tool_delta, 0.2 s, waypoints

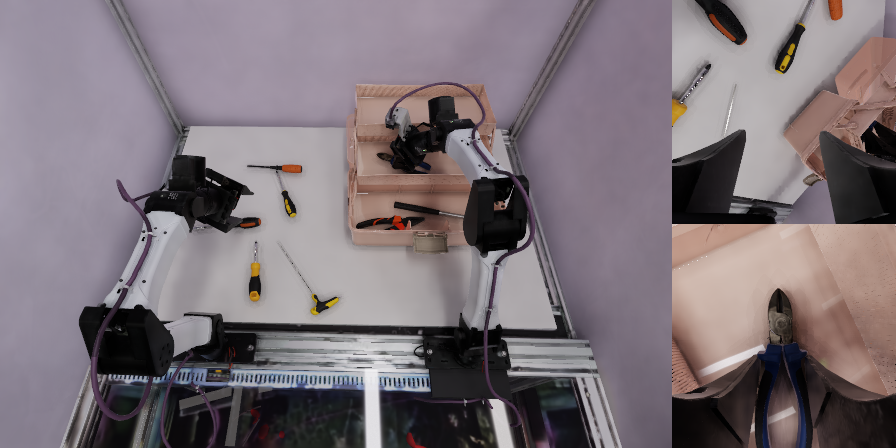R 166 799 705, -63 66 40, 44 -11 89, 41. L -241 745 510, 16 78 61, 42 -61 67, 70. Camera 944, -1 85 52, 100 1 0

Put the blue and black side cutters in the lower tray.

R501493500504501499529 L501501500500501500501
